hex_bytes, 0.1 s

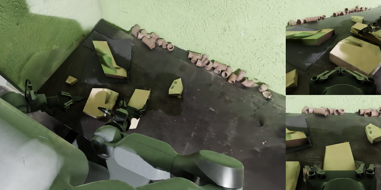R -24 846 343, 30 63 72, 93 -1 -38, 81. L -273 854 362, 79 50 35, 40 0 -92, 0. Camera 872, 0 91 41, 100 0 0

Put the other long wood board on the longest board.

8EE7667CB85D8007B98D2800800800800800800FFF
